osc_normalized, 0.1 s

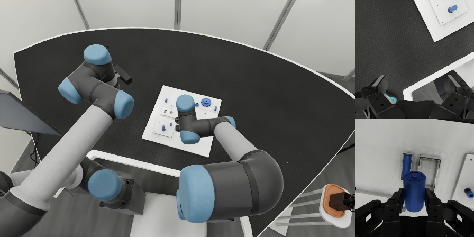R 360 -73 84, 14 -11 -98, 7 99 -10, 31. L 326 259 295, -3 2 -100, -64 -77 0, 85. Camera -124 -36 1061, 47 2 -88, 9 -100 2

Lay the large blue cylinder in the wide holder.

[-0.019, 0.026, -0.029, 0.022, -0.075, -0.039, 1.00, 0.000, 0.000, 0.000, 0.000, 0.000, 0.000, -1.00]
